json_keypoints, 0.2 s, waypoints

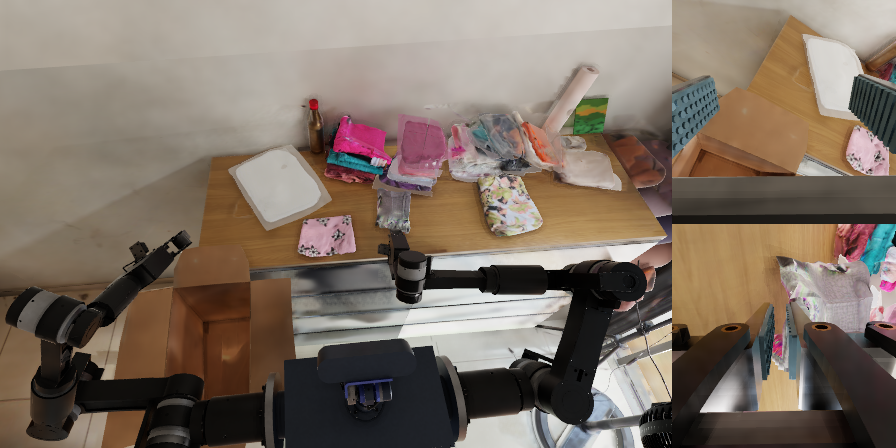R 480 -161 363, 79 -10 -60, 59 -8 80, 9. L 380 419 583, 77 -1 -63, 31 -87 38, 84. Camera -86 49 1345, 54 -3 -84, -9 -100 -2
{"right": {"points": [384.8, -149.6, 435.0, 471.6, -160.1, 351.5, 488.7, -162.4, 374.6]}, "left": {"points": [287.3, 419.5, 658.8, 396.4, 373.5, 603.1, 364.2, 464.3, 562.9]}}

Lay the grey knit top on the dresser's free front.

{"right": {"points": [371.7, -144.9, 427.7, 460.5, -155.3, 347.1, 472.6, -156.7, 363.0]}, "left": {"points": [287.4, 419.9, 659.0, 396.5, 373.9, 603.3, 364.2, 464.6, 563.0]}}
